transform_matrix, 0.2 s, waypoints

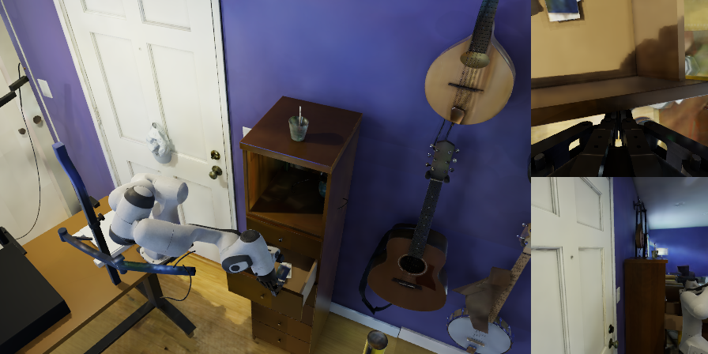R 584 62 -529, 25 14 -96, 95 14 27, 1. Camera 1179 -681 856, -50 59 -64, 77 64 -1
matrix: -0.171 0.953 0.249 0.584 0.981 0.141 0.137 0.062 0.095 0.267 -0.959 -0.529; gripper: 0.001

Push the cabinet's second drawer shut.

matrix: -0.190 0.958 0.213 0.575 0.956 0.132 0.262 0.097 0.223 0.253 -0.941 -0.528; gripper: 0.000
